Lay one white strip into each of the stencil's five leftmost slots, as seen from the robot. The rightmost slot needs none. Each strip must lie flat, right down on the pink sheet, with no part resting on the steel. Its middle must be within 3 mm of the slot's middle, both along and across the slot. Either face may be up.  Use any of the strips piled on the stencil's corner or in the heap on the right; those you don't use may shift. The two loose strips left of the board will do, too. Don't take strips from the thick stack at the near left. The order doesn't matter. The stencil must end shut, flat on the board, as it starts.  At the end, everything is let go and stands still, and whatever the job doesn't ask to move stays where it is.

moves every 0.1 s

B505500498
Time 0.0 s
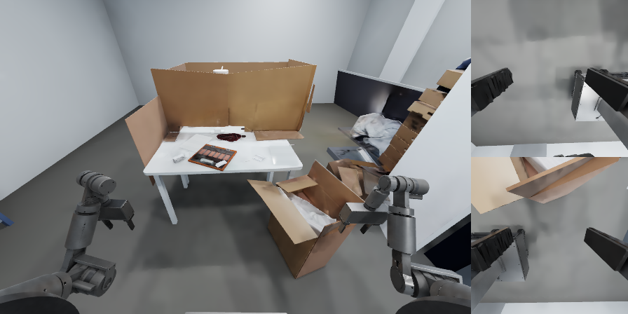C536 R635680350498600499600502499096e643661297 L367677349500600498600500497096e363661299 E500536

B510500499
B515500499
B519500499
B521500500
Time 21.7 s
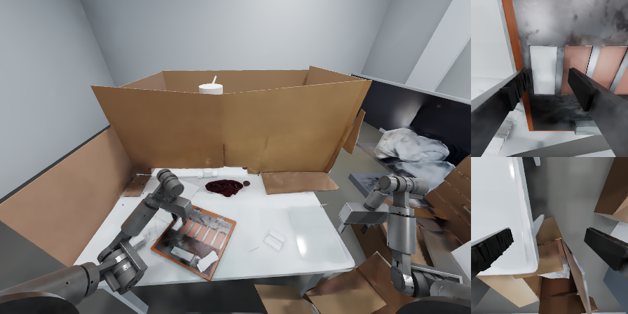C536 R635680350498600499600502499096e643661296 L430685363500600499593500463051e394654309 E500536

L501498499
hold
hold
L514501488500504501500e509502494
L548502457499514502500e530506480
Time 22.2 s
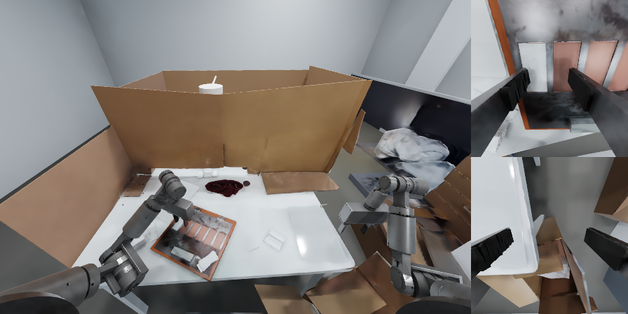C536 R635680350498600499600502499096e643661296 L436685358499600499590501457051e398654306 E500536

L581499423499524501500e551507463
L592491405500528500500e560505452
L578484410500524498500e553500453
L549485440500516497500e534498468
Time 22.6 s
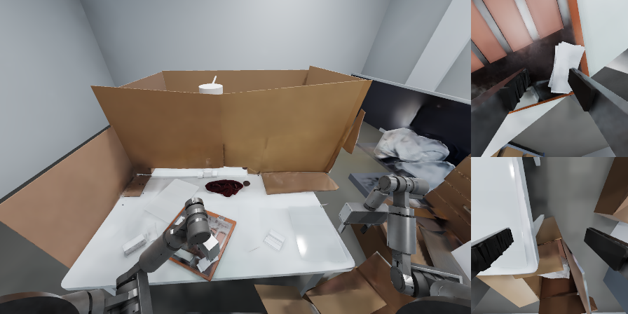C536 R635680350498600499600502499096e643661296 L468681325499600499571501430051e418656290 E500536

L518493476500506499500e513499487
L503499496
hold
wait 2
L500507502500502500500e495502500
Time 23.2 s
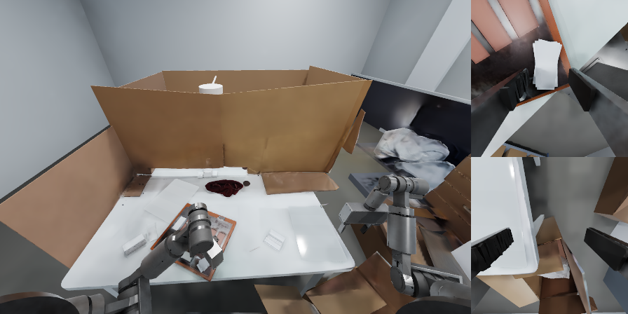C536 R635680350498600499600502499096e643661296 L472679319499600499568500426051e422655287 E500536

L501520505500506500500e487506502
L500522505500506500500e486506502
L498511503e493503501
L499502500
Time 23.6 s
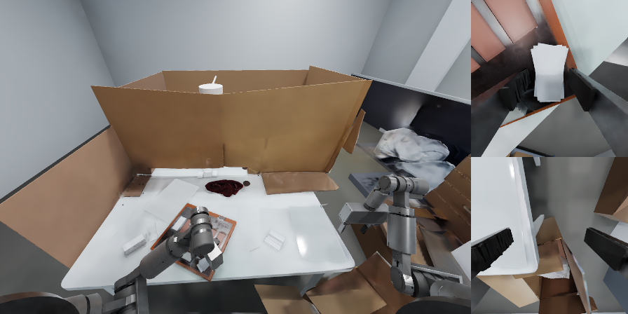C536 R635680350498600499600502499096e643661296 L472686321500600500563500422051e418657288 E500536

hold
hold
hold
L500500500500501500476
L500500500500501500476
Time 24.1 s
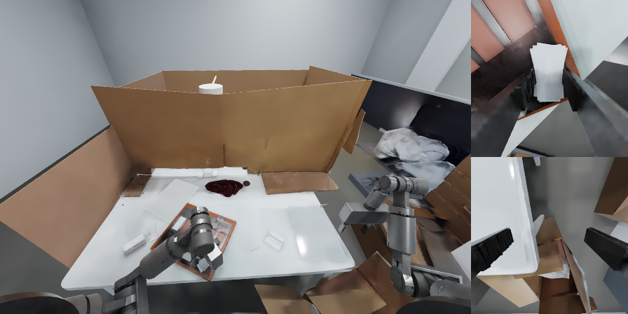C536 R635680350498600499600502499096e643661296 L472686321500600500562500422034e418657288 E500536

L500500500500500500493
L500500500500500500494
L500500500500500500494
L500500500500500500494
L500497500500500500504
L500493500
L497489504
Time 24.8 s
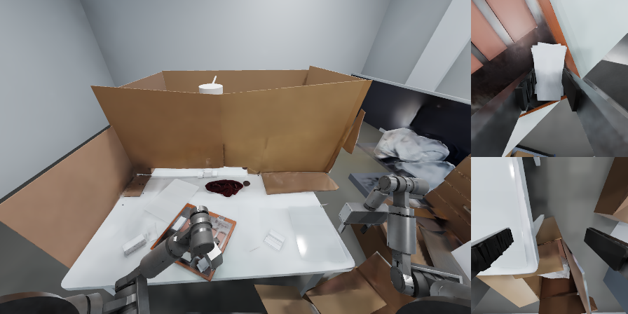C536 R635680350498600499600502499096e643661296 L472684321499600500562500422033e418657289 E500536

L493486508e495494517
L496492506e494496514
L499498503
hold
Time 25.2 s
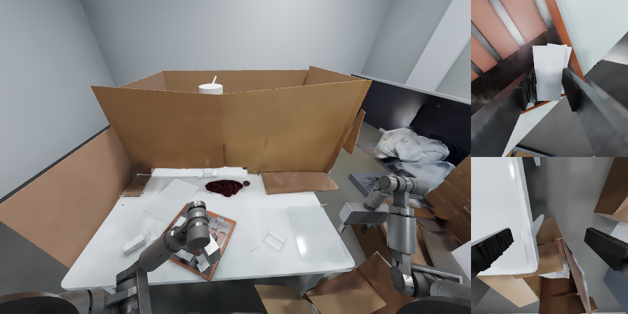C536 R635680350498600499600502499096e643661296 L471681323500600500562500422033e417655292 E500536

hold
L483506524500491501500e487501511
L441516576500471501500e457500535
L405515609500457500500e436496549
L418505585501465500500e448493537
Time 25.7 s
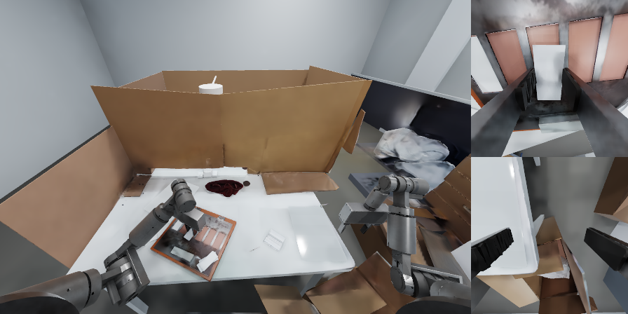C536 R635680350498600499600502499096e643661296 L444686354500600499590500456033e400655305 E500536

L464500535501486500500e478496515
L493500506
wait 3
L500501500
L500502500
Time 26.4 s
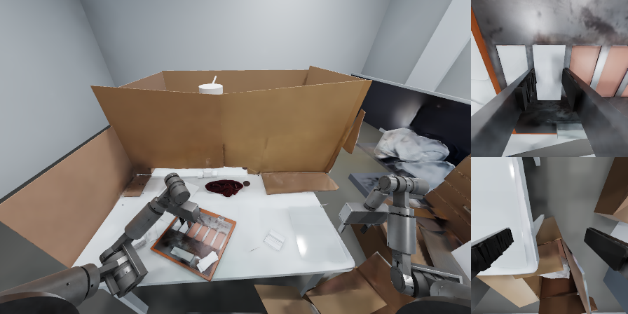C536 R635680350498600499600502499096e643661296 L439686360500600500593500463033e395654309 E500536

L500502500
L500502500
L499503500
L499503500
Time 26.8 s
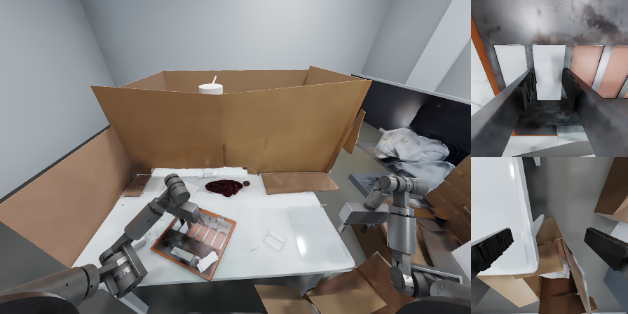C536 R635680350498600499600502499096e643661296 L438687360500600500593500463033e395654308 E500536

hold
hold
hold
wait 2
L500500500500501500518
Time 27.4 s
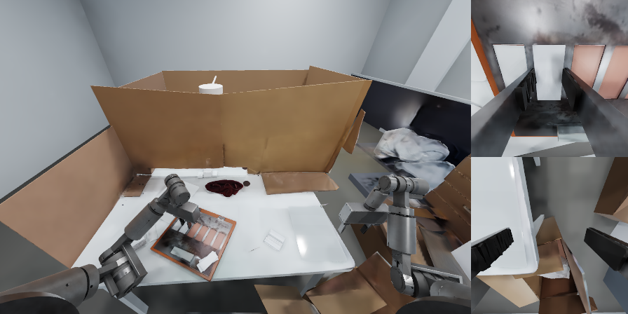C536 R635680350498600499600502499096e643661296 L438688360500600500593500463040e395654308 E500536

L500500500500501500518
L500500500500500500505
hold
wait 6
L504493496
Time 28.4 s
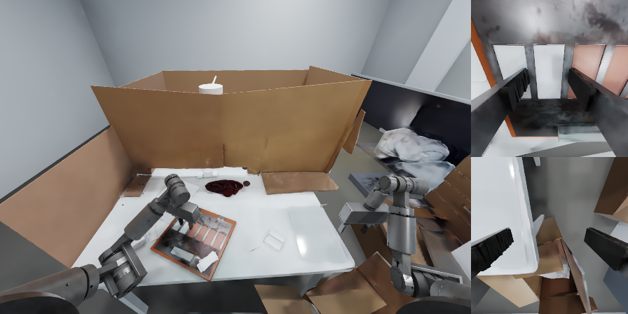C536 R635680350498600499600502499096e643661296 L439687359500600500593500462051e395654308 E500536

L507486493
L504491496
L501498500
hold
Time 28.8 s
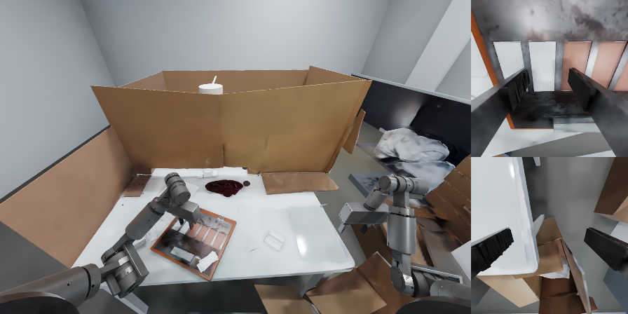C536 R635680350498600499600502499096e643661296 L440684358500600500593500462051e399654307 E500536

hold
L523502478499507501500e514503490
L569501427499522501500e545508465
L596493390500532500500e564507445
L574488408500525498500e550502453
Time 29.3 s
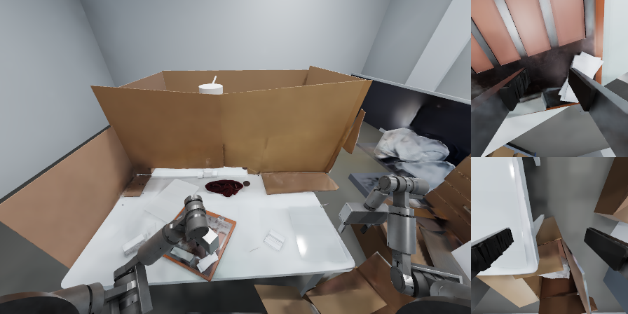C536 R635680350498600499600502499096e643661296 L468683326499600500576501435051e414656295 E500536

L529493461500510498500e520500479
L504499494
hold
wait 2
L500505500e498501499
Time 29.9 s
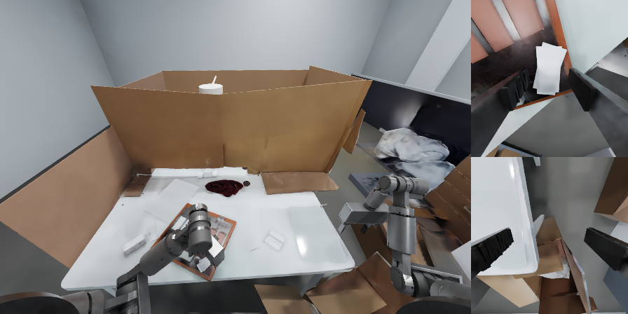C536 R635680350498600499600502499096e643661296 L472682320500600500572500431051e419656290 E500536

L500515500e493505496
L500517500e492505496
L499508500e496502498
hold
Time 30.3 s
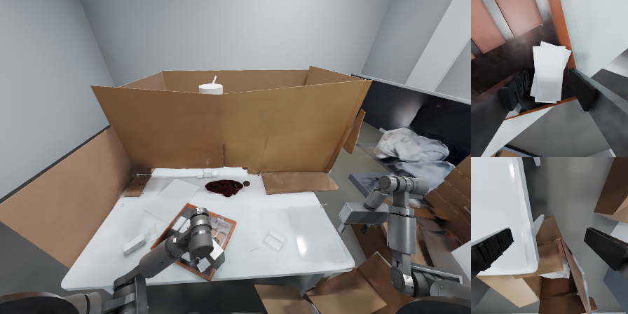C536 R635680350498600499600502499096e643661296 L473687321500600500572500431051e416657289 E500536

hold
hold
hold
L500500500500500500476
L500500500500500500476
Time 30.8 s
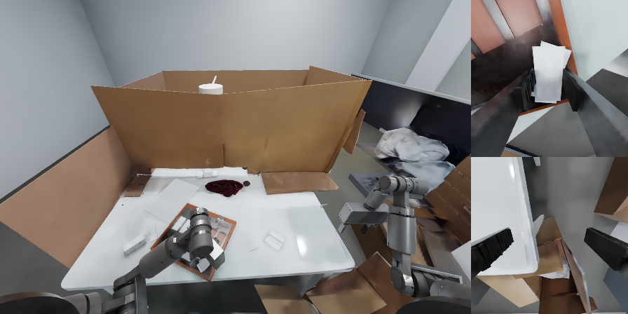C536 R635680350498600499600502499096e643661296 L473687321500600500572500431034e416657289 E500536

L500500500500500500492
L500500500500500500494
L500500500500500500494
L500500500500500500494
L500497500500500500504
L500493500
L498488504
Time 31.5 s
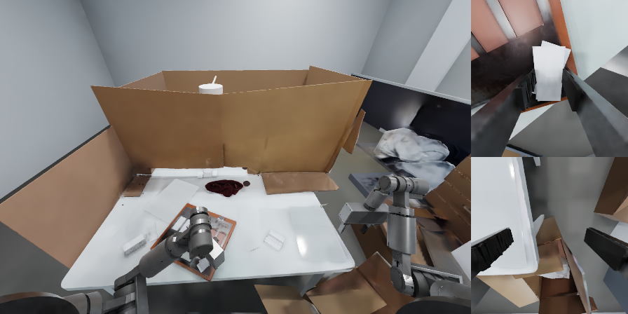C536 R635680350498600499600502499096e643661296 L472685320500600500572500431033e417657289 E500536

L495486509
L497492506e496496514
L500498501e495498509
hold
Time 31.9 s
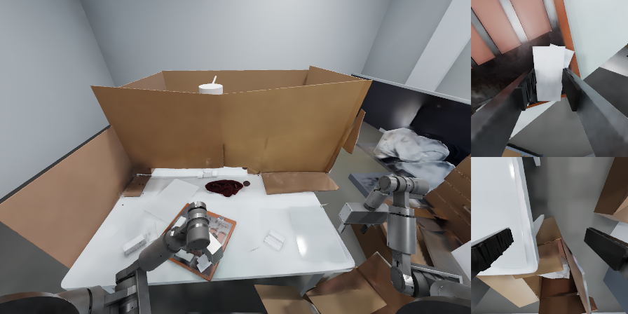C536 R635680350498600499600502499096e643661296 L471682323500600500572500431033e416655293 E500536

hold
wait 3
L480507535500489501500e484498518
L437516598500468501500e454493547
L426511605500465500500e449489549
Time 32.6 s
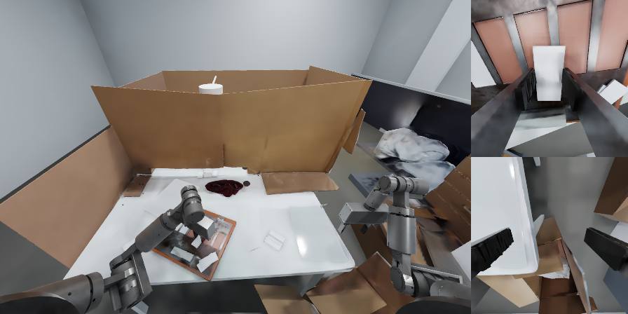C536 R635680350498600499600502499096e643661296 L459686343499600499586500449033e407654303 E500536

L462502549500483500500e475493523
L493499509500497500500
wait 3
L500501500
L500502501
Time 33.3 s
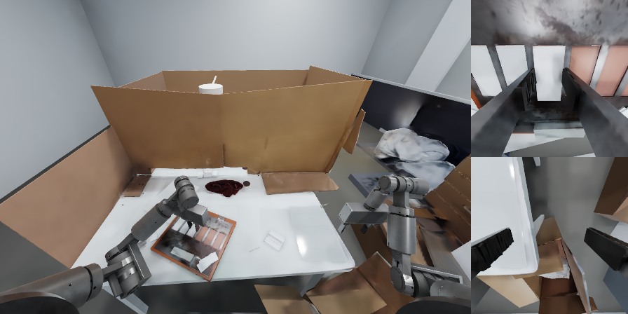C536 R635680350498600499600502499096e643661296 L449686355500600499593500463033e401652309 E500536

L500502501
L500503500
L500503500
L500502500
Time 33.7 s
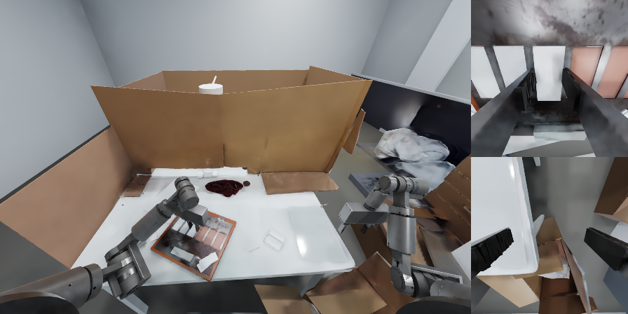C536 R635680350498600499600502499096e643661296 L449687356500600499593500462033e400652309 E500536

L500502500
hold
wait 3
L499500500
hold
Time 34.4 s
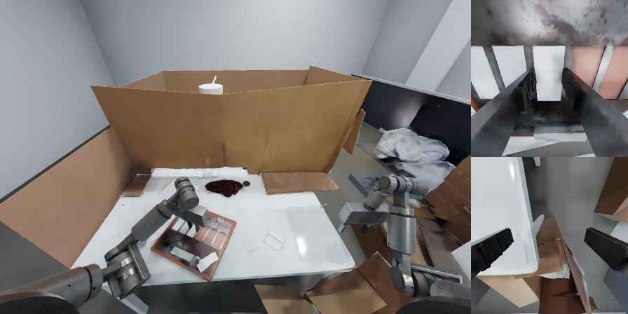C536 R635680350498600499600502499096e643661296 L449688356500600499593500462033e400653308 E500536

L500500500500500500518
L500500500500500500518
L500500500500500500505
hold
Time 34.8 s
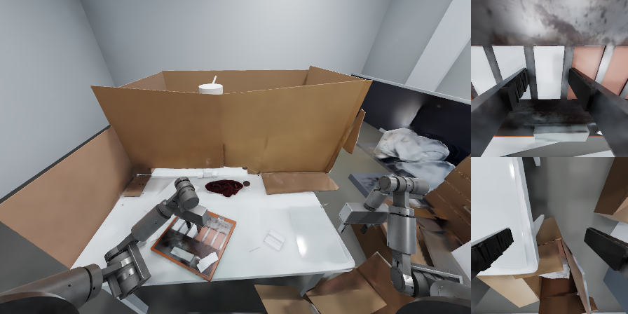C536 R635680350498600499600502499096e643661296 L449688356500600499593500462051e400653308 E500536

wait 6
L502493496
L505486492
L504491496
L501498500
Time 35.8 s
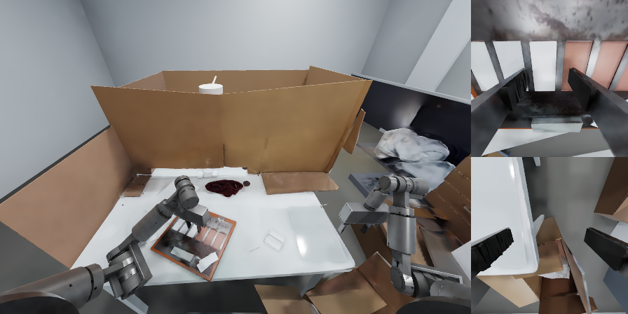C536 R635680350498600499600502499096e643661296 L450684354500600499593500462051e402652308 E500536

hold
hold
L516499481500512500500e506502494
L549498437500538500500e521505481
L565496405500554500500e531506471
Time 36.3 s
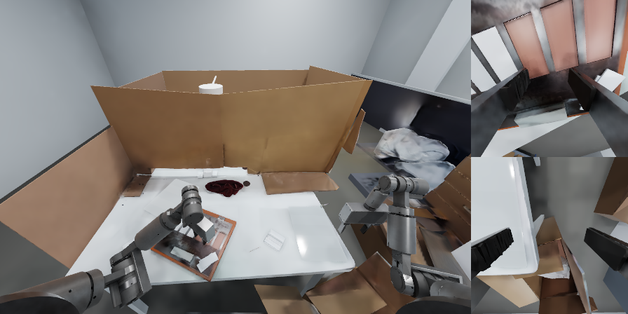C536 R635680350498600499600502499096e643661296 L464683335499600500571500430051e407653304 E500536

L548496419500543499500e525504475
L518498467500517499500e510502489
L503500495
hold
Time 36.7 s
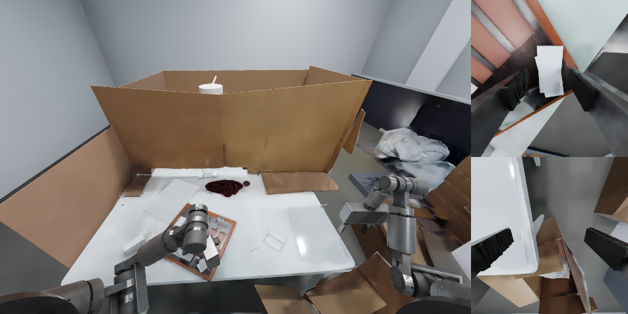C536 R635680350498600499600502499096e643661296 L472683321500600500550500414051e412654298 E500536

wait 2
L500505499e498501499
L500514499e495504496
L500515500e494504496
L500507499e498502498
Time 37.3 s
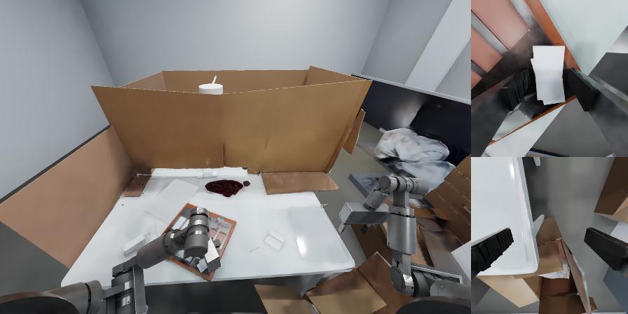C536 R635680350498600499600502499096e643661296 L473687321500600500550500414051e411655297 E500536

hold
hold
hold
hold
L500500500500500500476
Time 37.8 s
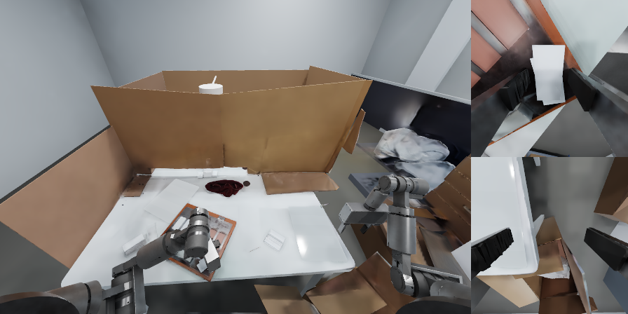C536 R635680350498600499600502499096e643661296 L473687321500600500550500414043e411656297 E500536

L500500500500500500476
L500500500500500500492
L500500500500500500494
L500500500500500500494
L500500500500500500494
L500497500500500500504
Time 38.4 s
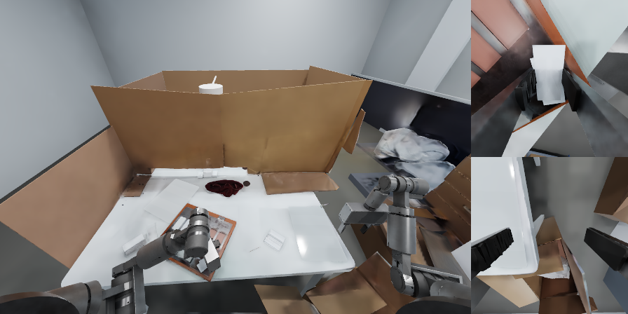C536 R635680350498600499600502499096e643661296 L472687321500600500550500414033e411655297 E500536

L500493500
L498489505
L496486510
L498491507
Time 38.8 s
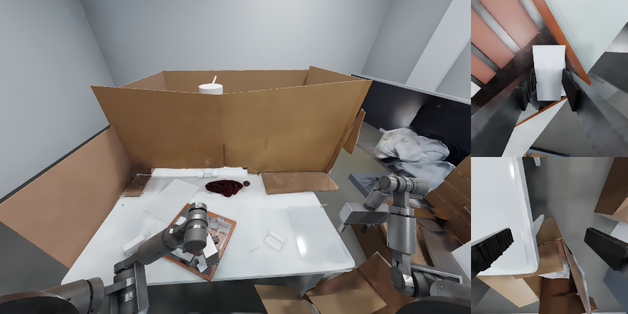C536 R635680350498600499600502499096e643661296 L471683323500600500550500414033e412654299 E500536

L500498502
hold
hold
L495502519500488500500e499498504
L481506559500462500500e495495512
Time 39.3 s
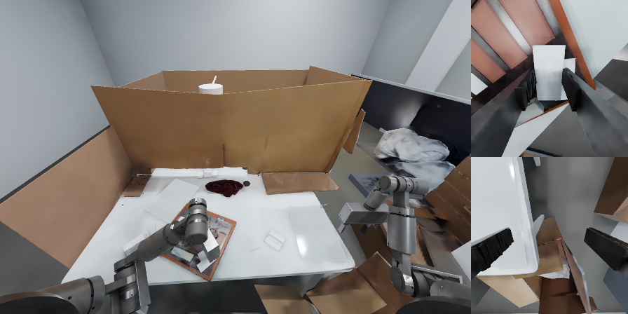C536 R635680350498600499600502499096e643661296 L471683327500600500557500418033e412653300 E500536

L466510581500446500500e492494517
L468509561500458500500e493495513
L486504524500483500500e497498506
L497500504
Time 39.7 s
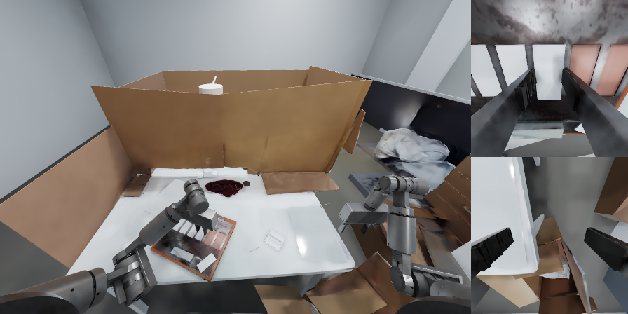C536 R635680350498600499600502499096e643661296 L460686351500600500593500462033e409652305 E500536

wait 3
L500501500
L500502500
L500502500
L500503500
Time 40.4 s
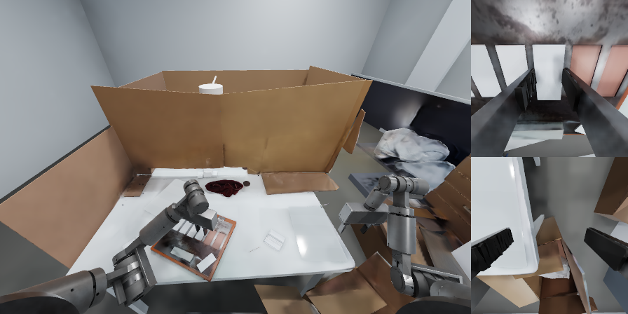C536 R635680350498600499600502499096e643661296 L460687351500600500593500463033e409652305 E500536

L500503500
L500503500
hold
hold
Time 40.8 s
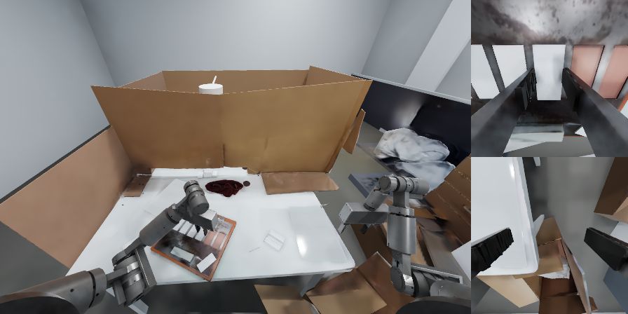C536 R635680350498600499600502499096e643661296 L460688351500600500593500463033e408652305 E500536

hold
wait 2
L500500500500501500518
L500500500500501500518
hold
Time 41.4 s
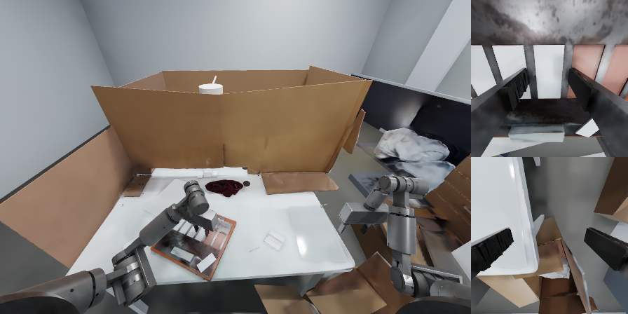C536 R635680350498600499600502499096e643661296 L460688351500600500593500462051e409652305 E500536

hold
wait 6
L501493495
L503486490
L503491494
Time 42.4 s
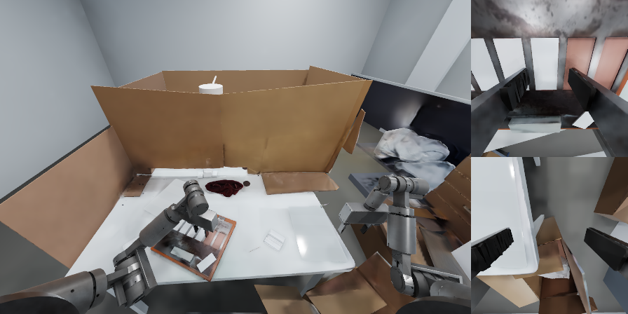C536 R635680350498600499600502499096e643661296 L460685349500600500592500462051e410652304 E500536

L501498500
hold
hold
L508500482500508501500e504503493
L523500442500526501500e510510475
